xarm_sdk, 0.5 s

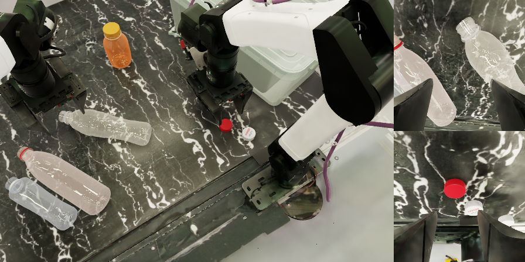R 180 -267 55, 0 0 -100, 2 -100 0, 53. L 333 49 100, 19 4 -98, 16 -99 -1, 75. Camera -116 -3 705, 40 -25 -88, -53 -85 0
right.set_servo_cartesian([179.9, -266.6, 55.1, -180.0, -0.1, 1.0])
right.set_gripper_position(519)
left.set_servo_cartesian([333.0, 48.8, 99.9, -179.5, -11.3, 9.4])
left.set_gripper_position(734)

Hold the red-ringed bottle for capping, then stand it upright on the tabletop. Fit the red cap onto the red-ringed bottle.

right.set_servo_cartesian([179.9, -266.6, 55.1, -179.9, -0.2, 0.9])
right.set_gripper_position(521)
left.set_servo_cartesian([275.4, 102.2, 90.3, -159.6, -3.8, 26.8])
left.set_gripper_position(729)
